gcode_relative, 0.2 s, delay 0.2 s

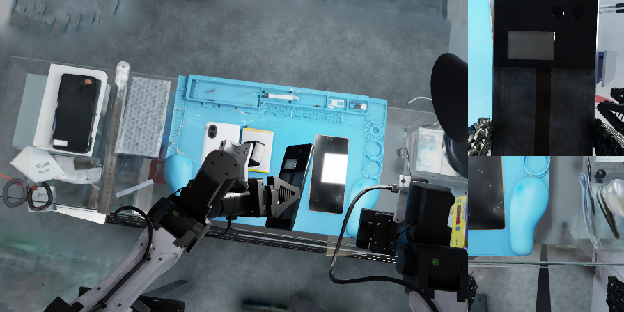R 231 -226 151, 28 -1 -96, 0 -100 1, 94. L 262 -25 141, 27 -79 -55, -2 -57 82, 74. Camera 135 42 1142, 18 3 -98, 14 -99 0

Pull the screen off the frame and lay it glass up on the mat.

T1 G91 G1 X0.5 Y0.2 Z0.3 A0.0 B0.0 C0.0 S94.0
T2 G91 G1 X7.9 Y-2.8 Z-11.7 A8.1 B-1.2 C1.0 S63.1
